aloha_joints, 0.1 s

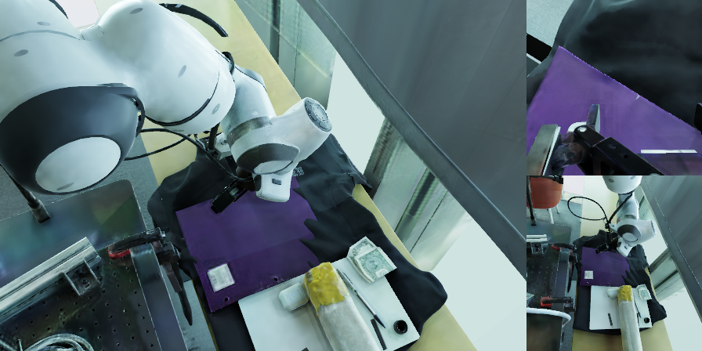R joints 7 59 10 -91 14 125 64, 509 224 39, -47 24 -85, 79 54 -29, 88. Camera 388 -301 862, 22 55 -81, 93 -37 0
[0.115, 1.030, 0.182, -1.590, 0.236, 2.180, 1.110, 1.00]

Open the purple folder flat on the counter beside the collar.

[0.086, 0.946, 0.182, -1.676, 0.235, 2.177, 1.078, 1.00]
